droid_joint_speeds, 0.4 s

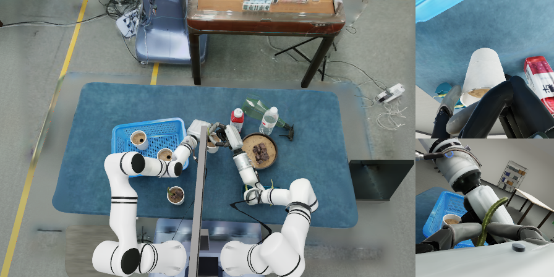R joints 49 -102 18 -79 -67 71 21, 471 -15 246, 11 99 -10, 91 -6 40, 6, tips -4 102 108, -18 106 142, -21 81 87, -36 80 73, -52 81 66. L joints -96 -82 2 -88 4 44 23, 482 -12 155, -12 -49 -86, 96 -26 1, 71, tips 5 79 137, 16 140 148, 23 71 93, 31 80 72, 46 87 62. Camera 16 -29 1314, 38 2 -93, 1 -100 -2

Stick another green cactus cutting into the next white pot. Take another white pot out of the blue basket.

[0.00, -0.05, -0.02, 0.09, -0.02, 0.00, 0.06, 0.98, 0.000, 0.000, 0.000, 0.000, 0.000, 0.000, 0.000, 0.000, 0.000, 0.000, 0.000, 0.000, 0.000, 0.000, 0.000, 0.00, 0.00, 0.00, 0.00, 0.00, 0.00, 0.00, 0.53, 0.000, 0.000, 0.000, 0.000, 0.000, 0.000, 0.000, 0.000, 0.000, 0.000, 0.000, 0.000, 0.000, 0.000, 0.000]
